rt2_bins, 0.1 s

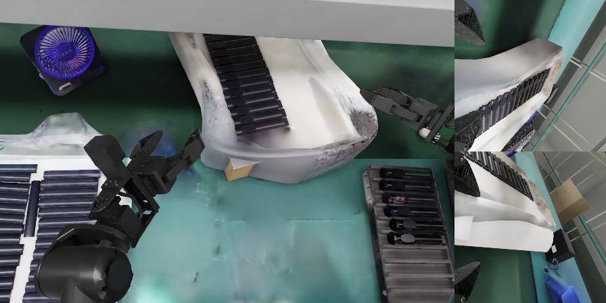R 573 -255 139, 70 61 -37, 41 -76 -50, 92. L 444 203 155, 85 -41 -33, -17 -81 55, 92. Camera 143 203 822, 35 -14 -93, -4 -99 13

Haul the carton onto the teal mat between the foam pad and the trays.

0 131 131 126 129 131 127 0 130 124 127 126 131 129 0
